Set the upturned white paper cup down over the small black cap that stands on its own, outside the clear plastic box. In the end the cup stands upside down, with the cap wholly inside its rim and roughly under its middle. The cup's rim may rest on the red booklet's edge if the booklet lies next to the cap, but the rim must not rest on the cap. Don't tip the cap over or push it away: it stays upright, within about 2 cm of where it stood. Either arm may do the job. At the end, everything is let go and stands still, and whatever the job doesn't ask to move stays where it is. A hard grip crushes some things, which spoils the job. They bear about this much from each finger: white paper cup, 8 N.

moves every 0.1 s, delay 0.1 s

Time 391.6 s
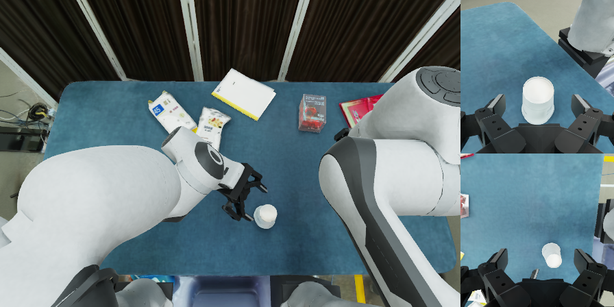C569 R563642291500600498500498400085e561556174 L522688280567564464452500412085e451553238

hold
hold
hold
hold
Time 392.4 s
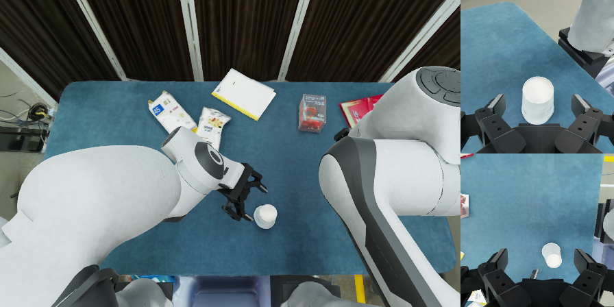C569 R563642291500600498500498400085e561556174 L522688280567564464452500412085e451553238

hold
hold
hold
hold
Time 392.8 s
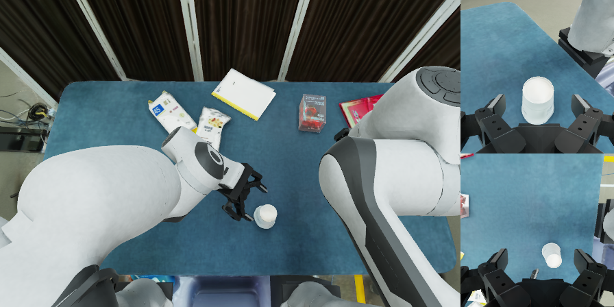C569 R563642291500600498500498400085e561556174 L522688280567564464452500412085e451553238

done
